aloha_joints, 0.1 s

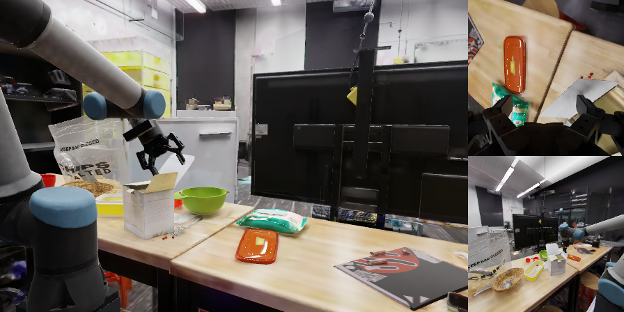R joints -178 -106 129 -123 -119 160, 378 26 230, 16 -48 -86, -29 81 -51, 85. Camera -403 -569 396, 89 43 -12, 43 -90 2
[-3.112, -1.843, 2.256, -2.154, -2.076, 2.788, 1.00]

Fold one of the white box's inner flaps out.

[-3.093, -1.836, 2.232, -2.128, -2.076, 2.813, 1.00]
